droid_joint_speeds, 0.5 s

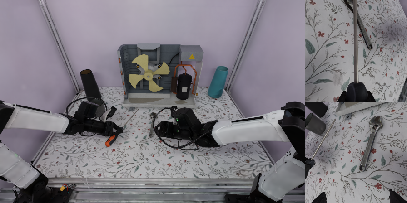R joints 53 90 44 10 7 45, 272 -69 114, 58 57 -59, 27 -81 -52, 81. L joints -27 89 36 8 32 -21, 281 155 81, 29 -74 -60, -46 -66 59, 24. Camera -176 -38 661, 77 4 -64, 4 -100 -1

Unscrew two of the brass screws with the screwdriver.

[0.28, 0.15, -0.09, 0.57, 0.53, 0.55, 0.14, -0.12, 0.23, 0.00, 0.68, -0.19, -0.83, 1.00]
